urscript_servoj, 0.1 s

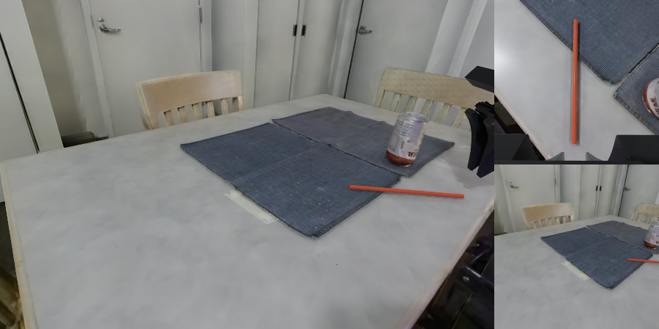R joints -40 97 60 -49 -34 -85, 263 -144 69, 39 40 -83, 72 -69 1, 25. Camera 198 513 310, 66 -59 -47, -65 -76 4
servoj([-0.6943, 1.6981, 1.0447, -0.8639, -0.5893, -1.4853])
rq_move(170)

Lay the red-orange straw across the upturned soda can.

servoj([-0.6069, 1.7050, 1.0239, -0.7774, -0.5785, -1.3756])
rq_move(167)
